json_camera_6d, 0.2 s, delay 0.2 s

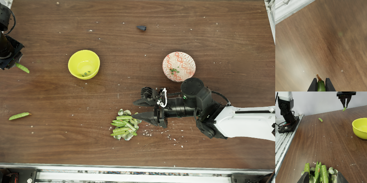R -3 56 643, -96 8 27, 7 -87 49, 36. L -437 -103 755, -20 26 94, 49 -81 33, 10. Camera 726, -1 -36 -93
{"right": {"position": [-0.003, 0.056, 0.643], "rotation": [-0.275, -0.486, -0.830, 0.070, -0.871, 0.487], "gripper": 0.036}, "left": {"position": [-0.437, -0.103, 0.755], "rotation": [-0.850, -0.526, -0.031, 0.488, -0.808, 0.330], "gripper": 0.010}}

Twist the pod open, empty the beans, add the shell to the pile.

{"right": {"position": [-0.060, -0.043, 0.673], "rotation": [-0.263, -0.723, -0.639, 0.269, -0.691, 0.671], "gripper": 0.036}, "left": {"position": [-0.308, -0.113, 0.697], "rotation": [-0.937, -0.317, 0.145, 0.346, -0.892, 0.290], "gripper": 0.006}}
